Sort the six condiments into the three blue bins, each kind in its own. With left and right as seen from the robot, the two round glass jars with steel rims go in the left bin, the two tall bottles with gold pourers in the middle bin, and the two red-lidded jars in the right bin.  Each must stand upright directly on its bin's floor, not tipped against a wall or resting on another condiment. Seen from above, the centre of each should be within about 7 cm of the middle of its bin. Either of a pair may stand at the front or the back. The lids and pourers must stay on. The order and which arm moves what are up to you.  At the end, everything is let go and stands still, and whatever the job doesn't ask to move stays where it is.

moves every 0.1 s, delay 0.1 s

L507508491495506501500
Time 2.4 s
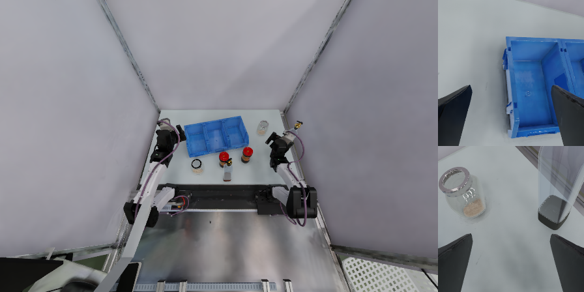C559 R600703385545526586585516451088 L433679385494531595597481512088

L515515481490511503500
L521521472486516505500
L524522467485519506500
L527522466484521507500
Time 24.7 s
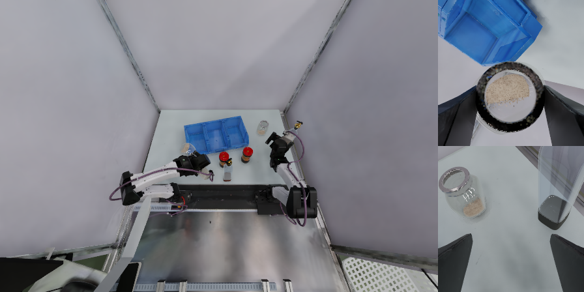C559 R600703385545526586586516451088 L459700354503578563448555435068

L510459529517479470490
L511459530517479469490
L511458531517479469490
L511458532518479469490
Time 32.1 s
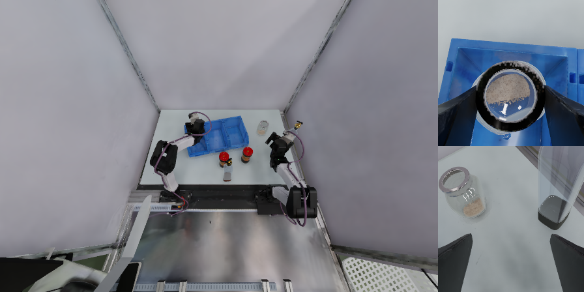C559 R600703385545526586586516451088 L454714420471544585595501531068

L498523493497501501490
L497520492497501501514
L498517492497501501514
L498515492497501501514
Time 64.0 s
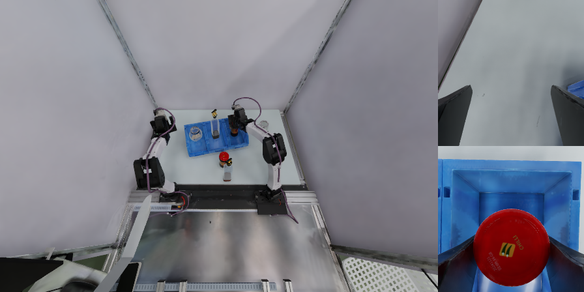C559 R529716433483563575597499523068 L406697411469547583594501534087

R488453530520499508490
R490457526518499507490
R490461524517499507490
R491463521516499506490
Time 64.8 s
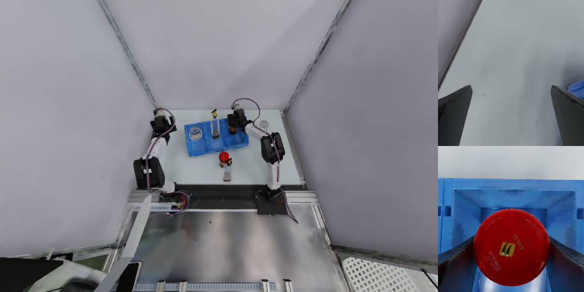C559 R528716436481559579597500524068 L406697411469547583594501534087

R497488503503499502490
R497491501502499501490
R498493500
R498496498500499500490
R499499497
R499501495498499500490
R499502494
R499502494498499499518
R499502494498499499518
R499502494498499499517
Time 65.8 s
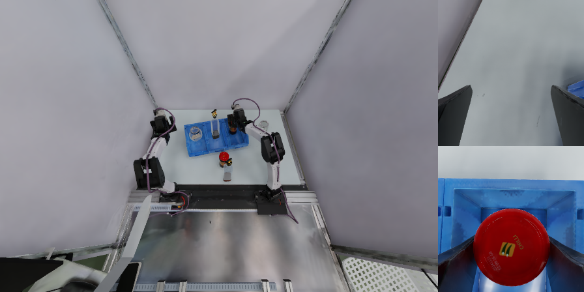C559 R528716435481559578597500524083 L406697411469547583594501534087

R499500495
R499499496
R499499496
R499499496
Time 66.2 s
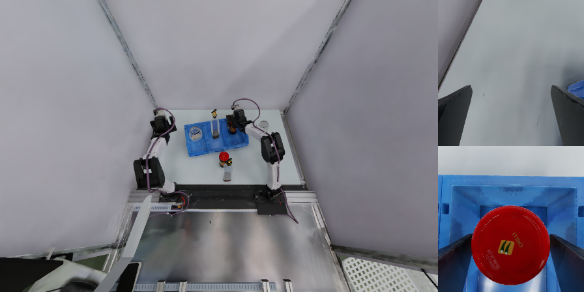C559 R529717435482560578597500524084 L406697411469547583594501534087

R499498498
R499497499
R499496500
R499495500
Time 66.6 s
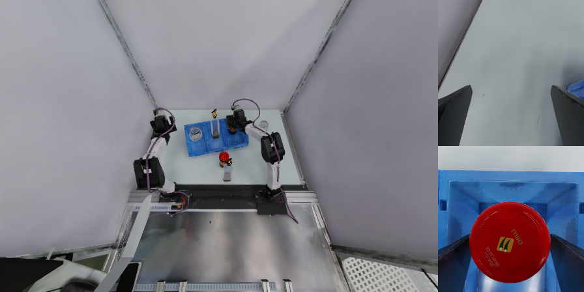C559 R529718434482561577597499524084 L406697411469547583594501534087

R499495500
R499495501
R499495501
R500495501
R499495501
R499495501
R499495501
R500496501
R500496501
R500497501
hold
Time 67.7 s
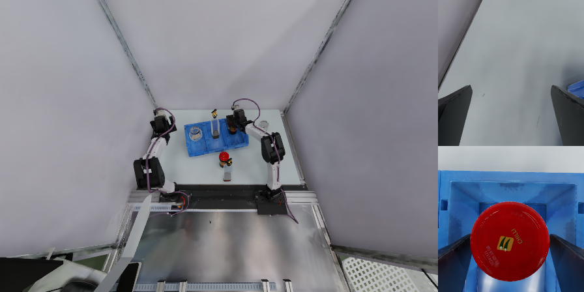C559 R529717434482561577597499524084 L406697411469547583594501534087

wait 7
R501489495
R502478489
R505467481499501500500
R508460476499502500500
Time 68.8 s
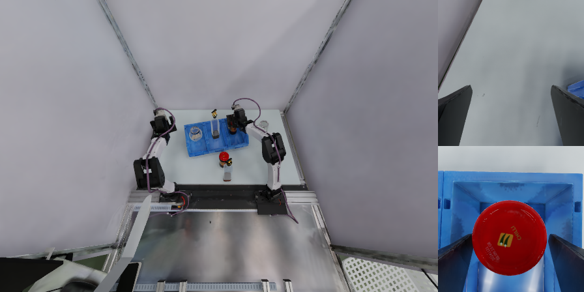C559 R529712433481560578597499524084 L406697411469547583594501534087

R517466472497504500500
R526476471495506499500
R531489472493507498500
R540503478492506498500
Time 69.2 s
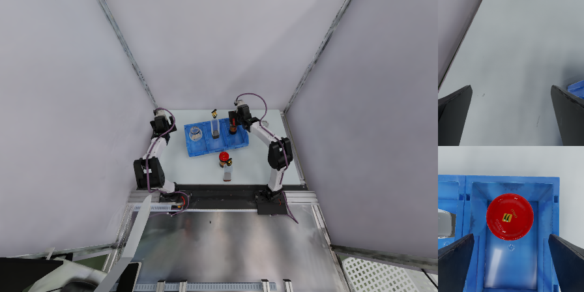C559 R533696425481558580597500523084 L406697411469547583594501534087

R551513486493505498500
R555516491493504498500
R554517495495501498500
R548513498497498499500
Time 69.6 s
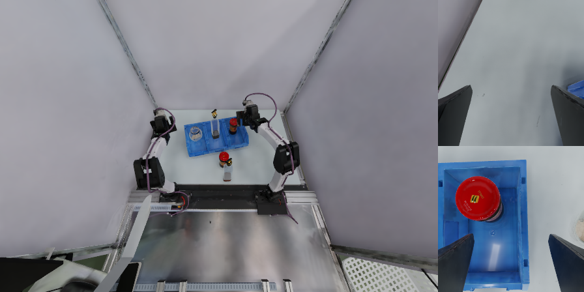C559 R548696423487560579599500517084 L406697411469547583594501534087

R543513499498496499500
R542514504499496500500
R541514508500496500500
R539516510501496500500
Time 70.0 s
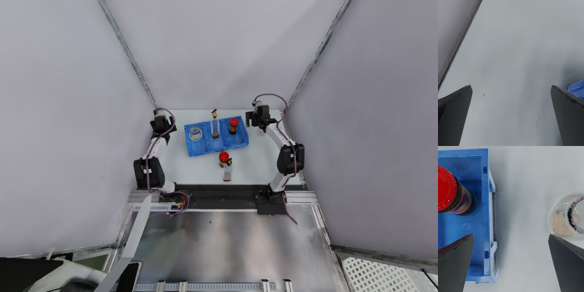C559 R563698423486562578598500518084 L406697411469547583594501534087

R539517512501497500500
R539520513501497501500
R536523514
R526526512498497501500
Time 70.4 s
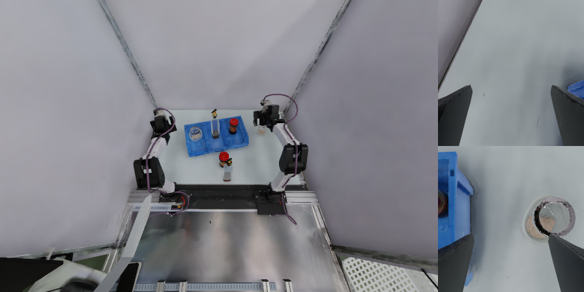C559 R578698426486558580598499518084 L406697411469547583594501534087

R521529511497497500500
R515527510497497501500
R516522511498498501500
R517520512
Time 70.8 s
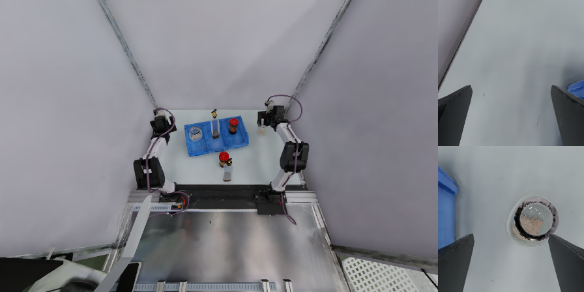C559 R583702428485560579598499519084 L406697411469547583594501534087

R516518512
R513515512
R511511512
R511508513
